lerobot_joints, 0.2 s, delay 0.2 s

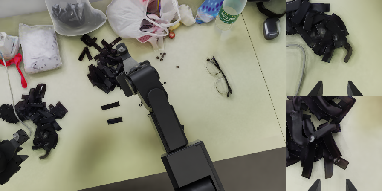R joints -45 -3 12 -53 -7 8 73, 628 -98 62, 39 12 -91, 32 -95 1, 26. L joints 58 -53 -74 87 64 -26 -56, 461 243 97, 20 -30 -93, -87 -49 -3, 26. Camera 328 -66 926, 26 -6 -96, -21 -98 0
{"right_j1.pos": -44.7, "right_j2.pos": -2.6, "right_j3.pos": 12.5, "right_j4.pos": -53.3, "right_j5.pos": -7.3, "right_j6.pos": 7.6, "right_j7.pos": 73.1, "right_grip.pos": 26, "left_j1.pos": 57.8, "left_j2.pos": -52.8, "left_j3.pos": -73.9, "left_j4.pos": 87.5, "left_j5.pos": 64.4, "left_j6.pos": -25.9, "left_j7.pos": -56.0, "left_grip.pos": 26}

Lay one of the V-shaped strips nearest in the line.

{"right_j1.pos": -46.1, "right_j2.pos": -3.3, "right_j3.pos": 13.2, "right_j4.pos": -45.9, "right_j5.pos": -7.1, "right_j6.pos": 7.5, "right_j7.pos": 69.6, "right_grip.pos": 27, "left_j1.pos": 56.7, "left_j2.pos": -55.5, "left_j3.pos": -73.6, "left_j4.pos": 88.6, "left_j5.pos": 65.2, "left_j6.pos": -26.9, "left_j7.pos": -54.8, "left_grip.pos": 26}
